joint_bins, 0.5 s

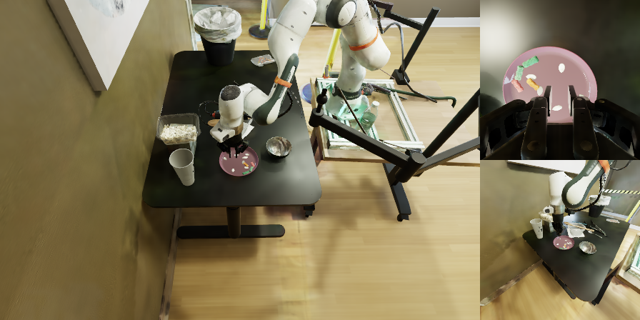R joints 22 37 12 -107 -12 141 -49, 528 354 111, -1 -2 -100, 100 -1 -1, 24. Camera 464 1075 1037, 3 -60 -80, -100 -5 0

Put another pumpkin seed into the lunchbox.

132 145 125 136 127 133 130 71
